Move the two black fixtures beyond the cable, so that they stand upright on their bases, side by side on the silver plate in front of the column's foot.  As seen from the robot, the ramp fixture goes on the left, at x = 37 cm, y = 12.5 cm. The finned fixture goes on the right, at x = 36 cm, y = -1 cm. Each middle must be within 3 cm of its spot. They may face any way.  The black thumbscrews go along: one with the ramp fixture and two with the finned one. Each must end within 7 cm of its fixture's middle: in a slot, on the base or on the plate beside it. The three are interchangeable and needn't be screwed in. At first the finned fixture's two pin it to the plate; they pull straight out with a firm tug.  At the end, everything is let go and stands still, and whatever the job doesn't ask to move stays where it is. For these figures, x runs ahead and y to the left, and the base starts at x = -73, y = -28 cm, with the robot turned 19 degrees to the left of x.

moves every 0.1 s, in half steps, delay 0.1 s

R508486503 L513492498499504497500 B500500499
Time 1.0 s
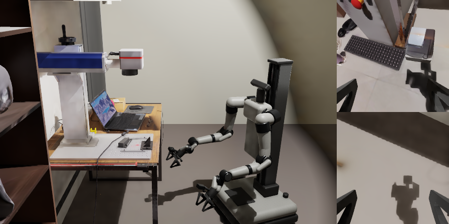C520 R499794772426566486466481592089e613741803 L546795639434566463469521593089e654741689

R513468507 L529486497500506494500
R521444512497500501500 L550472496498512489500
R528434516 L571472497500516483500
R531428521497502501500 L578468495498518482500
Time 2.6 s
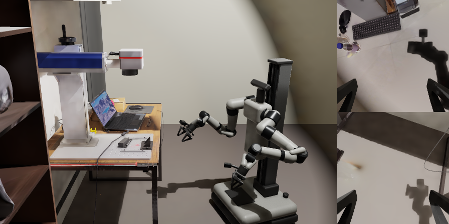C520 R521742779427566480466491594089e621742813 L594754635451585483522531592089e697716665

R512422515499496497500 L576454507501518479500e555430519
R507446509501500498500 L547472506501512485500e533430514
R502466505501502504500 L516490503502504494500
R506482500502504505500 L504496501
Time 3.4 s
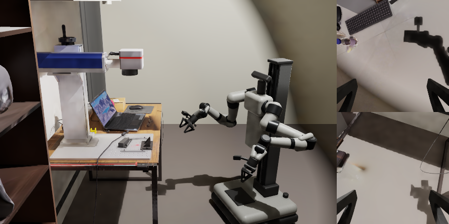C520 R525727781427565478466493594089e623724822 L608744636459591488538528588089e708697670

R512460508501500503500 L532462494498506493500
R505438510499498502500 L545448492497508490500
R511458504500500500500 L532464499501506492500e517460531
R509470505503504503500 L517474495
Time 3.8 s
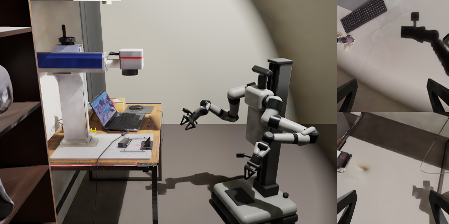C520 R527721782428565477465495594089e627715825 L614738635464593489544527586089e712688674

R511456506499500502500 L528458499500506494500
R515458505500502500500 L527452488496506494500
R503436510499500502500 L544440490496508492500
R513454500501502503500 L533462503500508494500e510470544
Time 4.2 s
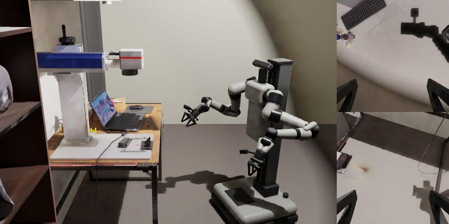C520 R529716783428565477466496594089e630704827 L619732635468594490550526583089e714682679

R506440508499498502500 L549444494501506492500
R511456504499500502500 L530456500502506494500
R507466505502504505500 L516470491
R509458503499500502500 L530458498500506494500e504466537
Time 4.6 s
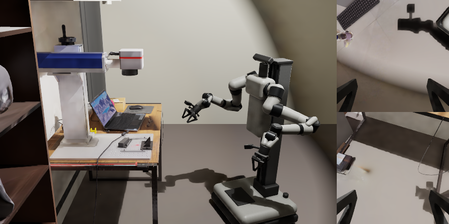C520 R530709783427564476466496594089e633693830 L625725635471595492555524580089e716677686

R509458503499502502500 L530456492498506495500e501470540
R502438507499500502500 L544438490498506493500
R511454500500500500500 L529454495498506495500
R506440506497498501500 L548436491497506490500e503456539
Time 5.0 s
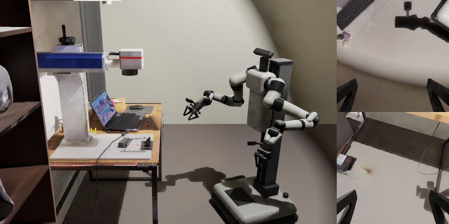C520 R532703784427564476466497594089e636684831 L631717635475597492561522576089e717671692

R509454503501500503500 L534460499503504492500e496460535
R504440506499500502500 L546438490499506491500
R509456499500502500500 L528454497499506496500
R504440506499500502500 L547434493497508490500e500452532
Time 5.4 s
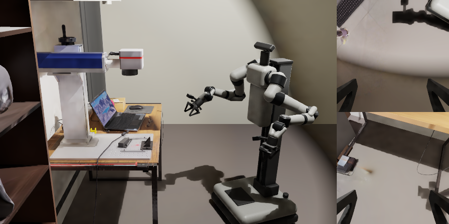C520 R534695784427564475466498594089e639673833 L638709634480598492567519572089e717663698

R506454500499500502500 L534460501501506492500e494462530
R504440506499498502500 L548438491499506491500
R508456501499502502500 L530456498501506496500
R502440505499500502500 L547432493499508491500
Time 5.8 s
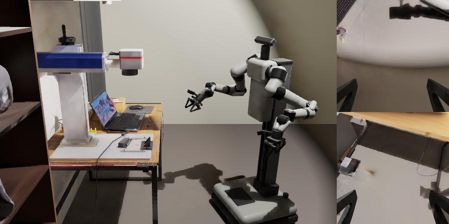C520 R535687785427564474466499594089e640663834 L644700633485599492572516567089e717656702

R506456500499500502500 L534458501500506494500e491462525
R501440504497500503500 L547434493497506490500e496456524
R504456501499502502500 L532456500502506494500
R504456501 L532452494500504494500
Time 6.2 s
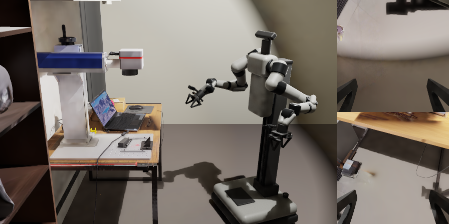C520 R536680785427563474467501594089e642653835 L652690633491599492577513562089e717648706

R502454501 L532456500500506494500
R499464502 L523464500499504496500e495472513
R497476501 L515482499
R498488499 L507496498
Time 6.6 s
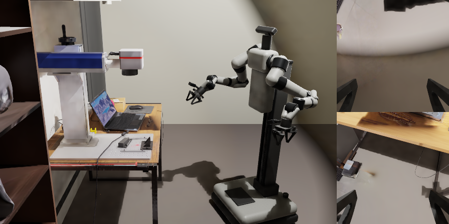C520 R537674785427563474467500594089e642647835 L656684633493599492580510559089e717642708

R498494499 L505500498
R497494501 L505500498
R497494501
R498494499
